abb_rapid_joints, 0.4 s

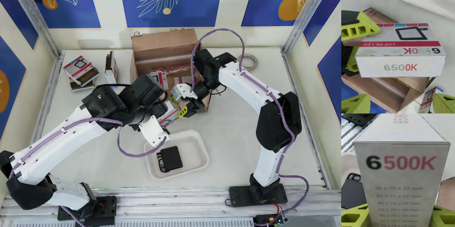R joints 26 105 91 -69 -54 -89, 268 -27 208, -29 77 -57, 90 43 12, 37. L joints -58 81 94 -72 -13 100, 209 49 296, 46 -30 -84, -33 82 -47, 50. Camera -175 18 942, 51 -3 -86, -7 -100 -1
T_ROB_R: MoveAbsJ [25.8,104.9,91.3,-69.3,-54.3,-89.4], vmax, fine, tool0;
T_ROB_R: g_MoveTo 36.9;
T_ROB_L: MoveAbsJ [-57.8,80.9,94.2,-72.1,-13.3,100.4], vmax, fine, tool0;
T_ROB_L: g_MoveTo 50.5;

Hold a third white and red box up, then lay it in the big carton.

T_ROB_R: MoveAbsJ [22.9,103.9,95.2,-77.1,-52.6,-95.4], vmax, fine, tool0;
T_ROB_R: g_MoveTo 25.6;
T_ROB_L: MoveAbsJ [-53.8,79.7,91.1,-67.5,-12.2,100.1], vmax, fine, tool0;
T_ROB_L: g_MoveTo 44.1;
